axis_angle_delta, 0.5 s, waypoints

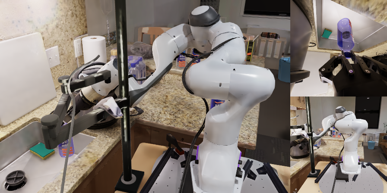R 18 607 282, -14 71 -69, -98 -18 1, 28. Camera -768 47 823, 87 24 -43, 27 -96 0

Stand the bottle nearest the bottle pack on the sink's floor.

position: 0.8 4.3 -5.3; rotation: 0.01 -0.02 -1.00 14.7; gripper: 0.0
